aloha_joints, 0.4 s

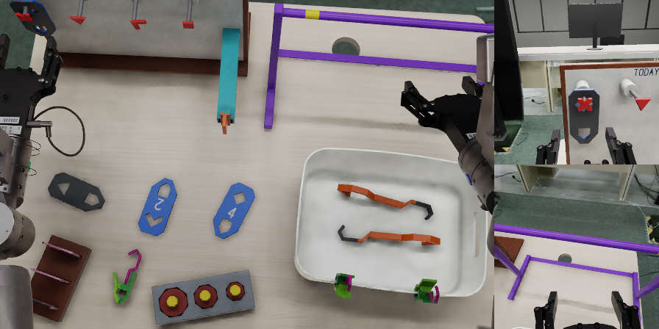R joints -8 12 1 -125 7 62 8, 462 -218 243, 79 16 -60, 17 -98 -3, 70. L joints 14 4 -13 -92 -7 -11 -13, 503 342 206, 100 0 1, 0 -100 1, 58. Camera 124 9 975, 28 2 -96, 7 -100 0
[0.240, 0.076, -0.232, -1.608, -0.115, -0.184, -0.224, 0.83, -0.138, 0.218, 0.012, -2.185, 0.125, 1.076, 0.133, 1.00]

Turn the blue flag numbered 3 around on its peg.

[0.219, 0.097, -0.208, -1.583, -0.119, -0.186, -0.207, 0.83, -0.138, 0.218, 0.012, -2.185, 0.125, 1.076, 0.133, 1.00]
